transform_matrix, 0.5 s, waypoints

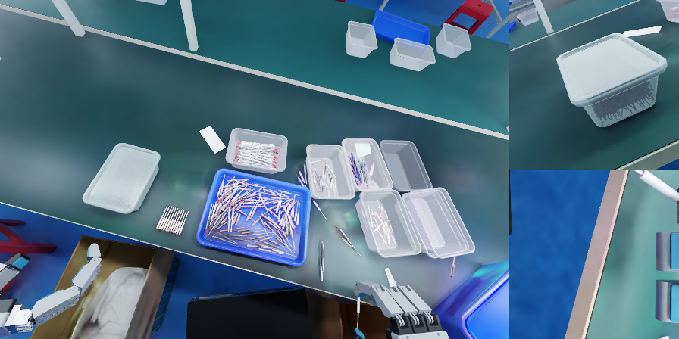R 200 -248 55, 16 5 -99, -81 57 -10, 47, tips -99 -57 141, -115 -134 143, -75 -130 133, -49 -146 130. L 391 472 107, 94 -1 -35, -1 -100 1, 106, tips -104 46 145, -135 172 142, -105 187 141, -75 199 139. Camera 348 62 631, 41 -12 -90, -9 -99 10
right matrix: -0.562 -0.812 0.156 0.200 -0.817 0.574 0.046 -0.248 -0.127 -0.101 -0.987 0.055; gripper: 0.047; thumb: -0.099 -0.057 0.141; index: -0.115 -0.134 0.143; middle: -0.075 -0.130 0.133; ring: -0.049 -0.146 0.130
left matrix: 0.353 -0.012 0.936 0.391 0.004 -1.000 -0.015 0.472 0.936 0.009 -0.353 0.107; gripper: 0.106; thumb: -0.104 0.046 0.145; index: -0.135 0.172 0.142; middle: -0.105 0.187 0.141; ring: -0.075 0.199 0.139

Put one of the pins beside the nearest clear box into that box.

right matrix: -0.304 -0.817 0.490 0.349 -0.952 0.274 -0.135 -0.215 -0.024 -0.507 -0.861 0.161; gripper: 0.046; thumb: -0.098 -0.058 0.141; index: -0.115 -0.134 0.144; middle: -0.075 -0.131 0.134
left matrix: 0.353 -0.013 0.936 0.391 0.005 -1.000 -0.015 0.472 0.936 0.010 -0.353 0.106; gripper: 0.109; thumb: -0.103 0.046 0.145; middle: -0.105 0.186 0.141
